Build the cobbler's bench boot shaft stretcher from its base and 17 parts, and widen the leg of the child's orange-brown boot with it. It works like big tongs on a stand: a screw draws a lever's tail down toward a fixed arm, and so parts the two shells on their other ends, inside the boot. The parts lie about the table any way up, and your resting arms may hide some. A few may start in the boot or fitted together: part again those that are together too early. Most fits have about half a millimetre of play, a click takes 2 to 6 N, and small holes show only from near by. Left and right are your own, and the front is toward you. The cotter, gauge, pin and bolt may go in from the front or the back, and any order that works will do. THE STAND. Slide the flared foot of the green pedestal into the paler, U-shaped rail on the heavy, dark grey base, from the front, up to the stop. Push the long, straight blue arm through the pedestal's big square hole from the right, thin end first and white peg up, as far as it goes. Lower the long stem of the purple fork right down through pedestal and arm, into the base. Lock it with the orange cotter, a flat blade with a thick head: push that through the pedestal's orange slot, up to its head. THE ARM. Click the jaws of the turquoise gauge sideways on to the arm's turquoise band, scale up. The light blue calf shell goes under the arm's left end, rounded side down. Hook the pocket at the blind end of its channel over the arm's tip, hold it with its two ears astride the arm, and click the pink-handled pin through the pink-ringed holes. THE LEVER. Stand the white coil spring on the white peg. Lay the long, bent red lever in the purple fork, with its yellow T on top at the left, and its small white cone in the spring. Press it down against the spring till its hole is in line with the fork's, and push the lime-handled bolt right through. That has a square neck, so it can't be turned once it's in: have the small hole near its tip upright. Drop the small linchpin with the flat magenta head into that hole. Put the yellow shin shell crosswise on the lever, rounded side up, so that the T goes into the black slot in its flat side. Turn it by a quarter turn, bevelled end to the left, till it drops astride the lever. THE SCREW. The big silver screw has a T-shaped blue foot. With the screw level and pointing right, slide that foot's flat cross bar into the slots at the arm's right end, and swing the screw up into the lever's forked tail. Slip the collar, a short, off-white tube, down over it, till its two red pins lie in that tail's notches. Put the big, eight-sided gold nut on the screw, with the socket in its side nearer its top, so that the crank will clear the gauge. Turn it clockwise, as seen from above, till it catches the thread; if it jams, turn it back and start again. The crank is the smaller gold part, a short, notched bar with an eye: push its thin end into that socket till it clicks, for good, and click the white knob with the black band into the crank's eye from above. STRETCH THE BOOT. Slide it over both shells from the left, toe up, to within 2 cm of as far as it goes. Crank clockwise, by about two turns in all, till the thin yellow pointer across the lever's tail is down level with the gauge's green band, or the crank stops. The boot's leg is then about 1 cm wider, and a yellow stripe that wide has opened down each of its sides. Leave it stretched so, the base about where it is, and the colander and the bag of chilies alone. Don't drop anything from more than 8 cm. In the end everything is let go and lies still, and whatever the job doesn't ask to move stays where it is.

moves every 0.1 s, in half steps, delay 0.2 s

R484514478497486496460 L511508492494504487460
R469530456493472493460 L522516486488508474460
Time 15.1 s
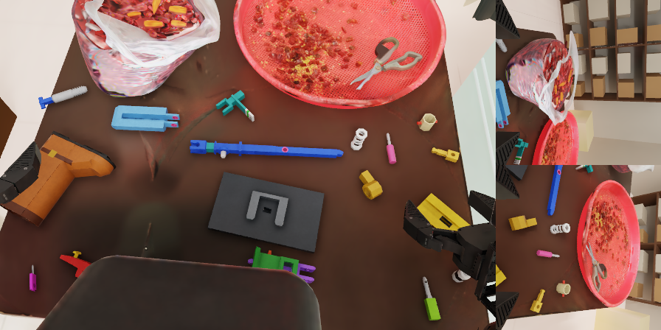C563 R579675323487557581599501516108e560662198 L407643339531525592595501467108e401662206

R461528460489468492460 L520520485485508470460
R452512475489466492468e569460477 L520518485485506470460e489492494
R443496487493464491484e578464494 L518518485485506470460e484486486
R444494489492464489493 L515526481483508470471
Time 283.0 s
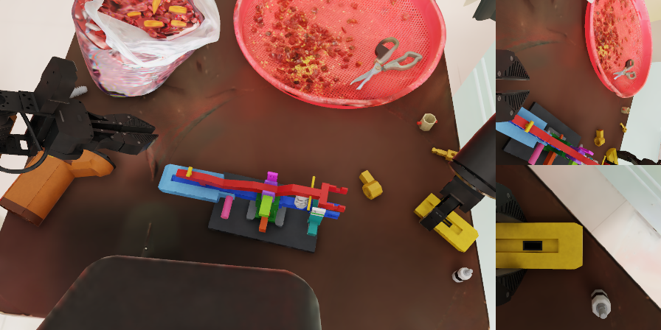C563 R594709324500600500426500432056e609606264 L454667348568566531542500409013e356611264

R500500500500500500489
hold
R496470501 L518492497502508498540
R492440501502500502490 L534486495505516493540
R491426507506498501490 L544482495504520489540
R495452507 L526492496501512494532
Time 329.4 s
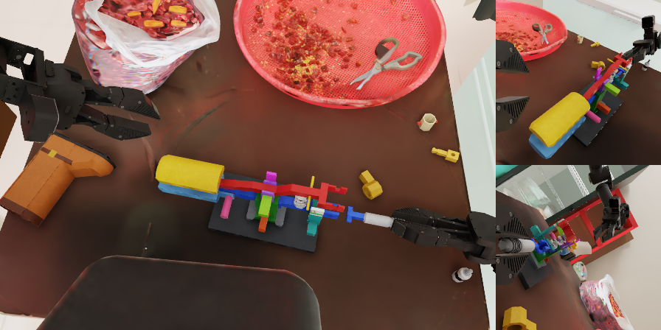C563 R564687314402503522520549585020e612622245 L456656348574565514446571454030e362603278

L489510496473474496500
L487512496473474496500
L487512496475474496500
L487512494475474496500
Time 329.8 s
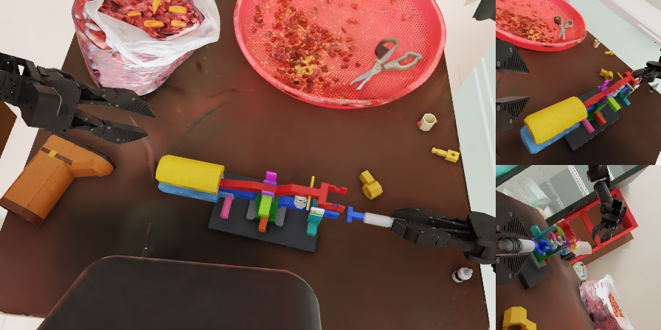C563 R564687314402503522520549585020e612622245 L454657348574566516460561432030e360604274

L487510496475474496500
L487510496475474496500
L487510496475472496500
L488508498477472494500
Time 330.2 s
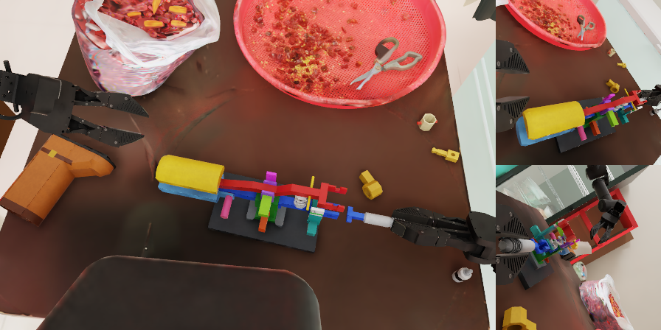C563 R564687314402503522520549585020e612622245 L451659348572566518475550417030e358604270

L486506498479472493500
L484510499477472494500
L484510499477472494500
L482510501479472493500
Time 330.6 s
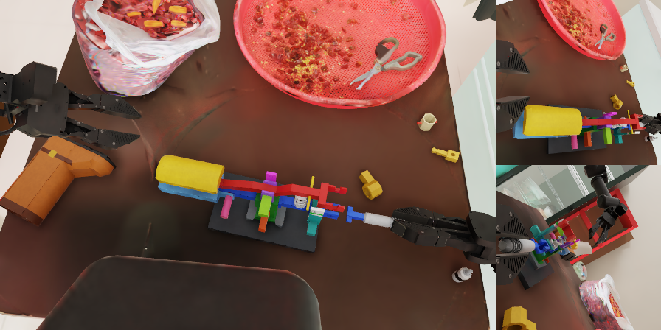C563 R564687314402503522520549585020e612622245 L448661348571567522499532405030e356603266

L480508499481472493500
L472510500481470493500
L470512501481474493500
L478510501487484496500
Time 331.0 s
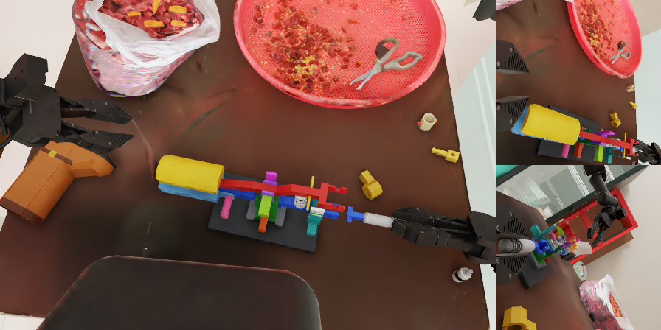C563 R564687314402503522520549585020e612622245 L444663349569567527522516404030e355603262

L480508503491488497500
L480508501493488497500
L480510501493490497500
L484510499493492497500
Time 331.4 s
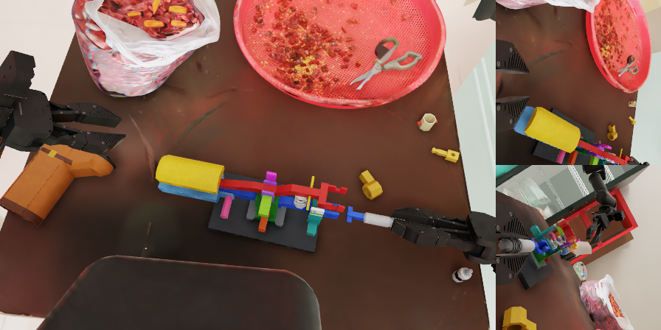C563 R564687314402503522520549585020e612622245 L439665349568567529534507406030e354603259

L486508500496494499500
L486508500496494499500
L486508500493492497500
L486508500493492497500
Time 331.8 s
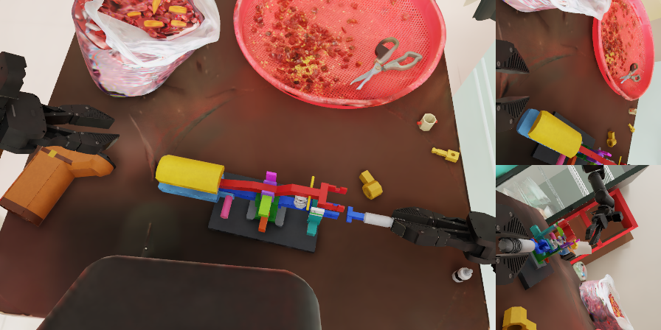C563 R564687314402503522520549585020e612622245 L436666350568567531539503408030e353603257

L492506499
L496504499
L498504498
hold
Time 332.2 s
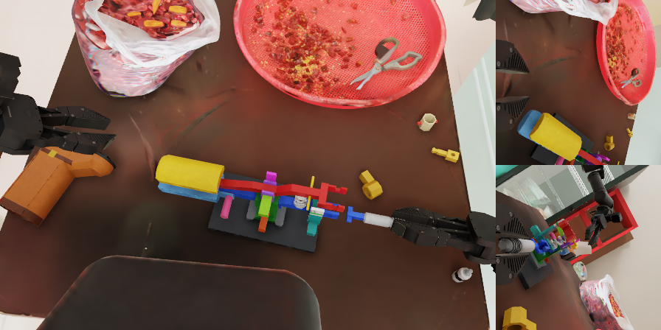C563 R564687314402503522520549585020e612622245 L435667350568567531542500409030e353603257

hold
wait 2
R494500501
R488500504
R486500502
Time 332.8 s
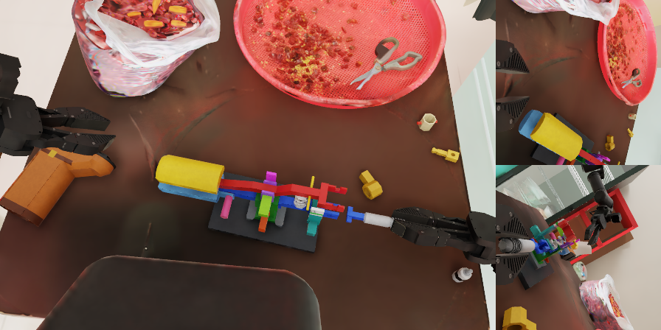C563 R564687315403503522521549585020e612622245 L434667349568567531542500409030e353603256

R486498504
R488498504
R494498503
hold
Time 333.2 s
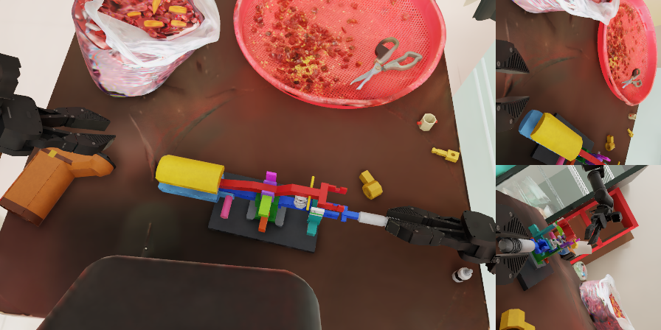C563 R562688315403503522521549585020e612622245 L434667349568567531542500409030e353603256

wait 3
R498500498
R494500501
R492500501
R492500501
R490500502
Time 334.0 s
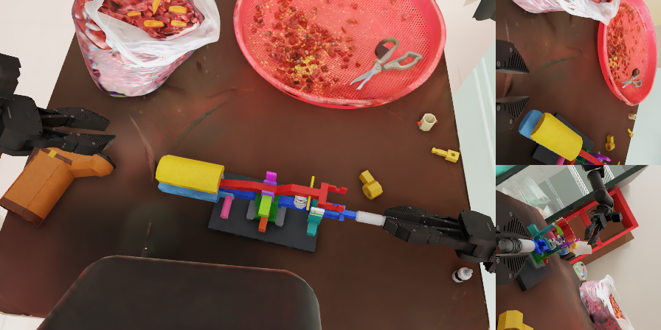C563 R561687315402503522521549585020e612622245 L434667349568567531542500409030e353603256

R490500504
R490500502
R490500502
R490498502
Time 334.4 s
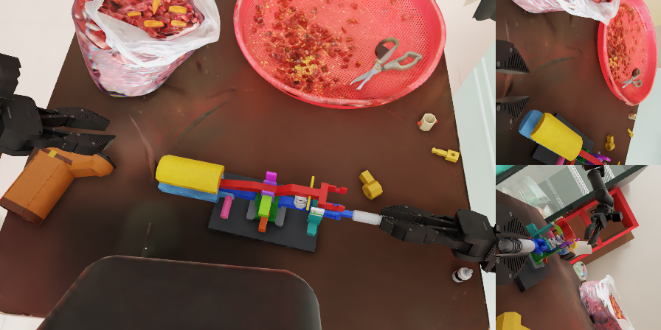C563 R559688316403503522521549585020e612622245 L434667349568567531542500409030e353603256

R488500502
R486500502
R486500502
R490500502
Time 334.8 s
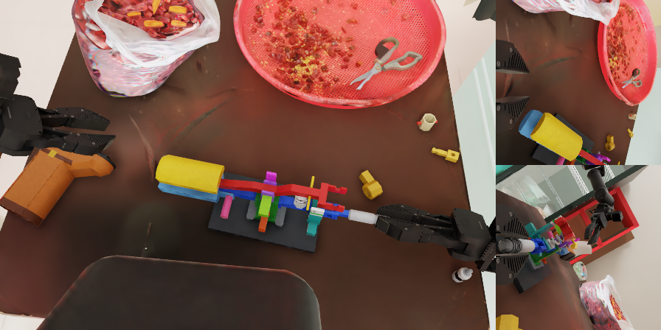C563 R557687316403503522521549585020e612622245 L434667349568567531542500409030e353603256

R494500501
R494500501
R494500501
R494500501
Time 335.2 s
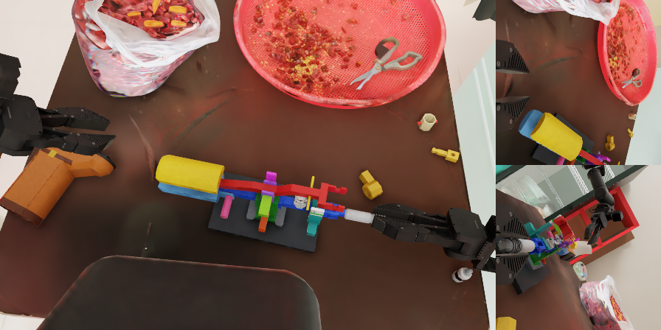C563 R556688316403503522521549585020e612622245 L434667349568567531542500409030e353603256

R494498501
R494498501
R494498501
R494498501
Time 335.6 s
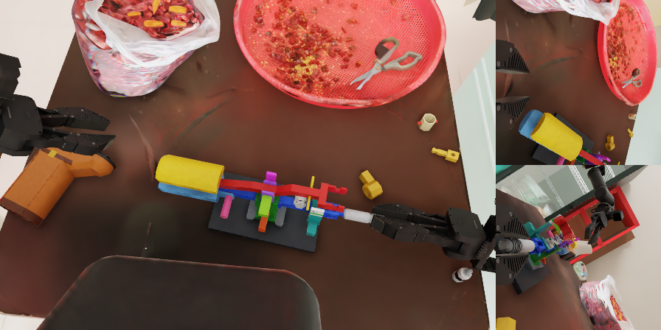C563 R555688317403503522521549585020e612622245 L434667349568567531542500409030e353603256

R494498501
R494498501
R494498501
R494498501
R494498501
R492496501500500498490
R492494501499500494490
R490490502498500488490
R490486502498500484490
R490480502495500481490
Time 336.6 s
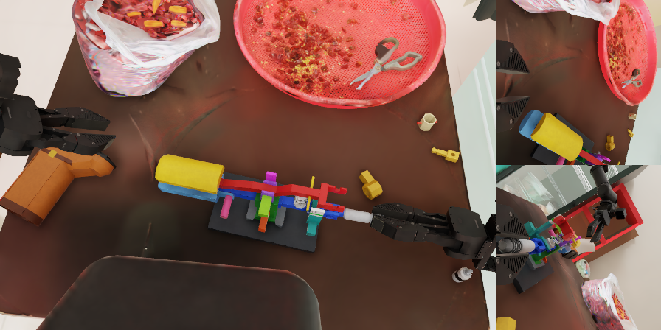C563 R555687317403507523523549584020e613619244 L434667349568567531542500409030e353603256

R488476504494500477490
R486472504496498472490
R485470504495498470490
R481466505495500468490
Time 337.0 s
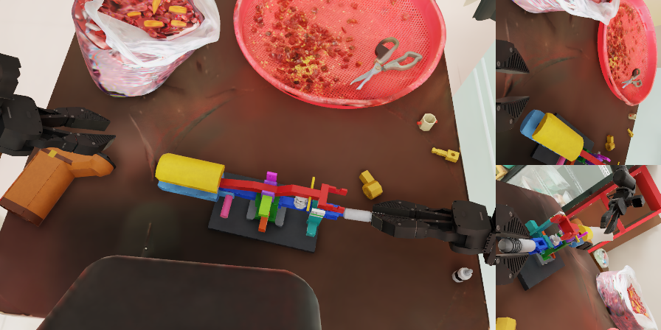C563 R555685316406525522532548582021e617609238 L434667349568567531542500409030e353603256

R479466505495500466490
R479470505495498470490
R481474505498498476490
R483476505499498480490
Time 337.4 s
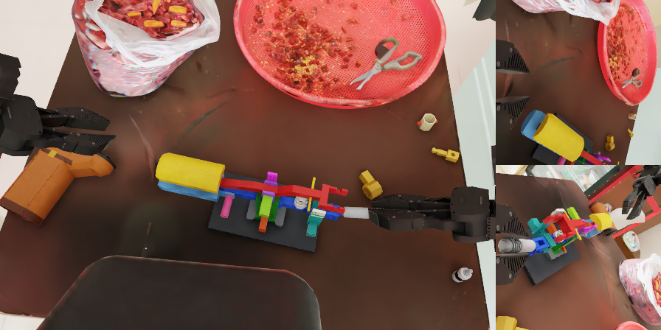C563 R553681317415549520544544579021e618600231 L434667349568567531542500409030e353603256

R483476505497498480490
R481478505497498480490
R480480503497498480490
R480482503497498480490
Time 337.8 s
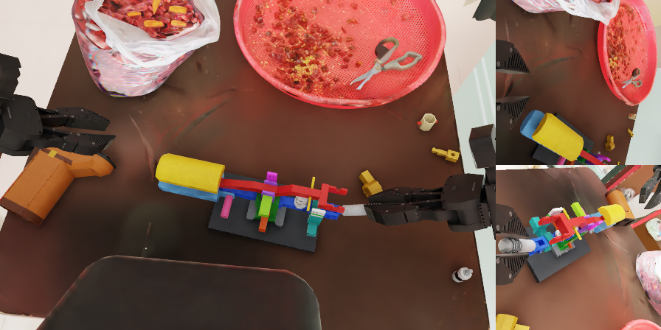C563 R551677317425563518551538577021e619597230 L434667349568567531542500409030e353603256

R481482505497498478490
R481482505497498478490
R481482505499498480490
R481484505499498480490
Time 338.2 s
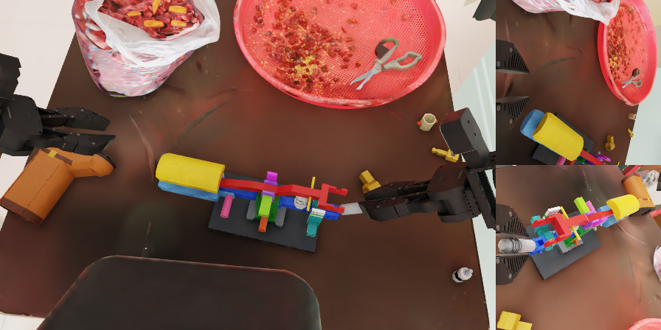C563 R549675318436575515557533576021e618597233 L434667349568567531542500409030e353603256

R481484505497498478490
R481484507497498478490
R481486509497498480490
R481488507497498480490
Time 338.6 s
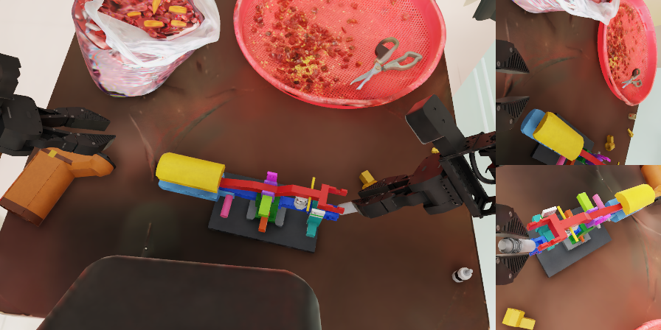C563 R546673318449585513561525575021e617598242 L434667349568567531542500409030e353603256

R481488507497498478490
R479488507497498478490e470512578
R479490509497500478490e466506578
R479492509495500481490
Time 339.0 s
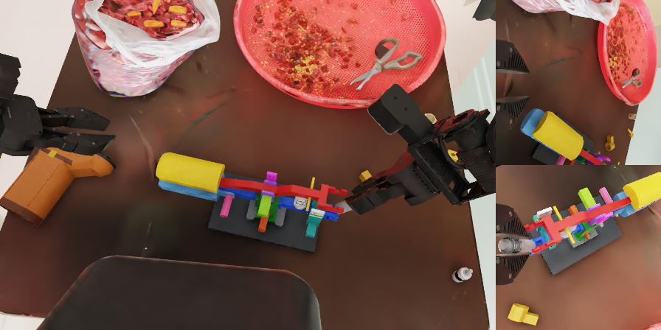C563 R543672318464593509565517574020e613599256 L434667349568567531542500409030e353603256

R481494507495498481490
R481496507495500479490
R481498505495500479490
R483498507495500479490e456444555
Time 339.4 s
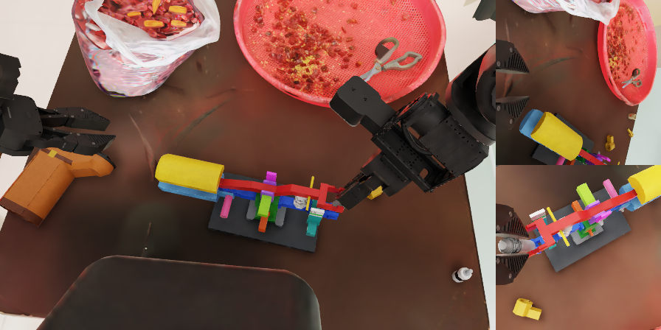C563 R539670319479598506567509574020e606598270 L434667349568567531542500409030e353603256

R483498507494500477490e452436552
R485496506497500478490
R489498506497500482490
R491500506496500486490
